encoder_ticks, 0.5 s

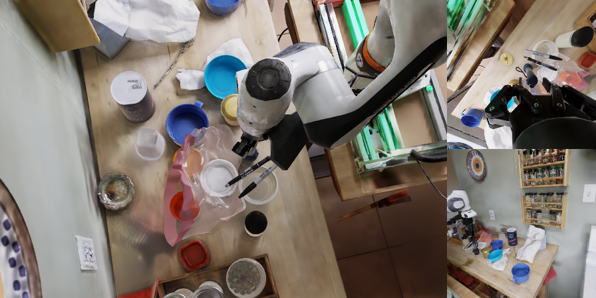R joints -5 -21 29 -155 14 137 59, 361 150 159, 1 0 -100, 74 67 1, 57. Camera 485 419 1195, -5 -24 -97, -98 21 0
1993,1808,2380,280,2213,3610,2723,57

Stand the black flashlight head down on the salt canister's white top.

1981,1859,2396,273,2201,3663,2733,57
